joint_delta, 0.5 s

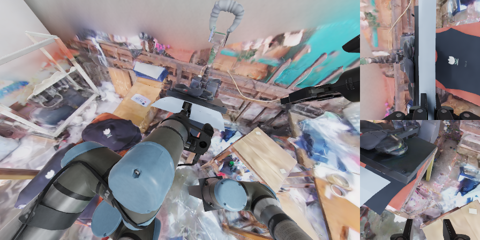R joints -102 -52 -95 -97 95 -10, 249 -412 526, 48 -2 -88, -1 -100 2, 39. L joints -123 -54 -129 -31 94 88, 290 -75 424, 72 -40 -57, -50 28 -82, 9. Camera 53 5 747, 55 -12 -83, -12 -99 7

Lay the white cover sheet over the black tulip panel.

R500500500500500500501 L502415301732497500491
